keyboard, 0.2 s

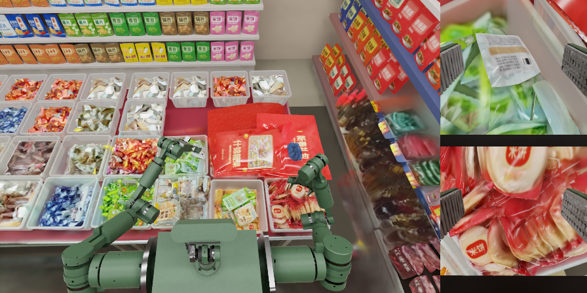R 406 1187 509, 2 100 5, 92 0 -40, 82. L -155 1228 808, 33 82 47, 86 -6 -50, 82. Camera 1403, 0 83 55, 100 0 0

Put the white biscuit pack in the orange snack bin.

R> z3 L> a1 f15 w6 z3
